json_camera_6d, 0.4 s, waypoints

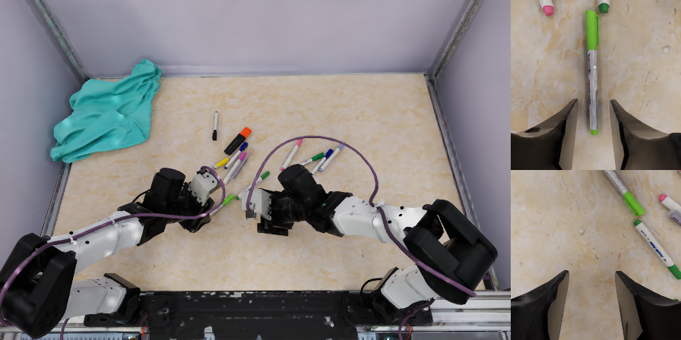R 20 120 967, -73 20 65, -1 -96 28, 51. L -136 114 1008, 54 -5 84, 66 64 -39, 31. Camera 969, -3 -49 -87
{"right": {"position": [0.020, 0.120, 0.967], "rotation": [-0.678, -0.205, -0.706, -0.005, -0.959, 0.284], "gripper": 0.051}, "left": {"position": [-0.136, 0.114, 1.008], "rotation": [0.516, -0.771, -0.374, 0.665, 0.635, -0.393], "gripper": 0.031}}

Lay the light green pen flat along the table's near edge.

{"right": {"position": [0.020, 0.120, 0.967], "rotation": [-0.678, -0.205, -0.706, -0.005, -0.959, 0.284], "gripper": 0.050}, "left": {"position": [-0.134, 0.123, 1.028], "rotation": [0.503, -0.775, -0.383, 0.676, 0.629, -0.384], "gripper": 0.031}}
